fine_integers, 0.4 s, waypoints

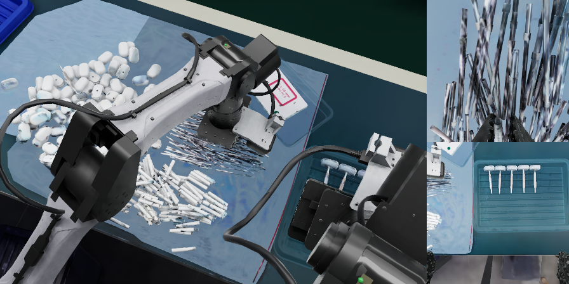R 273 -228 312, 48 -1 -88, -1 -100 1, 94. L 443 -1 19, -2 1 -100, -100 1 2, 13. Camera 66 -131 890, 38 15 -91, 37 -93 0
27297,-22780,31174,30333,-186,7731,9391,44261,-110,1865,22102,-22283,-312,1334

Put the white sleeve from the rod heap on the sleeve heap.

27295,-22766,31195,30337,-204,7744,9400,44193,-121,2191,22062,-22268,-313,1370
